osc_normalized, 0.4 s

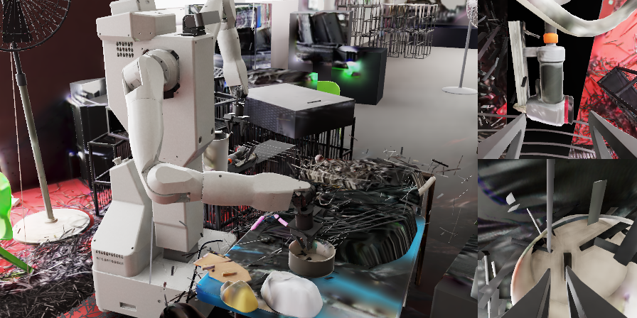R 610 -249 551, 6 20 -98, 93 -36 -2, 16. L 50 567 659, -3 -16 -99, -99 17 1, 66. Camera 889 -1653 1381, -33 88 -34, 94 35 0

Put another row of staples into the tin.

[-0.250, -0.195, 0.328, 0.004, 0.014, -0.166, 0.42, 0.000, 0.000, 0.000, 0.000, 0.000, 0.000, -0.46]
